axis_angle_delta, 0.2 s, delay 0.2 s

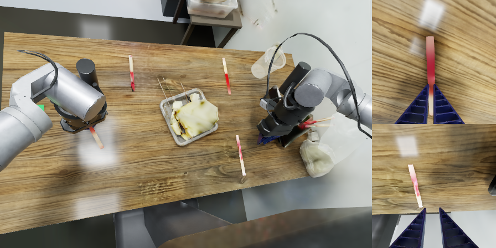R 221 -327 89, -33 1 -94, -2 -100 0, 25. L 341 264 12, 1 1 -100, 40 -92 0, 10. Camera 171 182 734, 20 -32 -93, -13 -95 30

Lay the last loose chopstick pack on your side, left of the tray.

right position: 0.0 0.0 0.0; gripper: 2.6
left position: -0.2 0.0 2.3; rotation: -0.68 -0.25 -0.69 0.1; gripper: 0.0
